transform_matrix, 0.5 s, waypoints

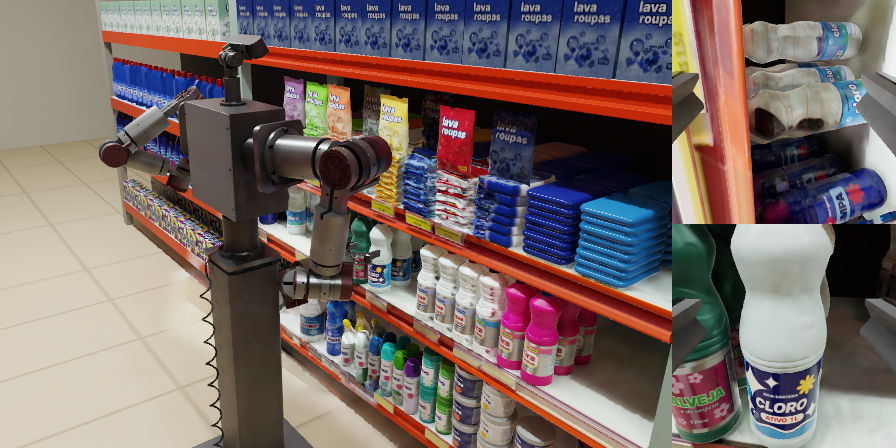R 349 -86 169, 98 18 -9, 18 -98 -1, 82. L 312 457 256, 93 -2 -38, -38 0 -93, 82. Camera -766 -1443 892, 55 76 -34, 81 -59 0
right matrix: 0.089 0.178 0.980 0.349 0.003 -0.984 0.178 -0.086 0.996 -0.013 -0.088 0.169; gripper: 0.082
left matrix: -0.019 -0.377 0.926 0.312 -1.000 -0.002 -0.022 0.457 0.010 -0.926 -0.377 0.256; gripper: 0.082

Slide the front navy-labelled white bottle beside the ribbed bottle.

right matrix: 0.090 0.162 0.983 0.414 0.007 -0.987 0.162 -0.070 0.996 -0.008 -0.090 0.171
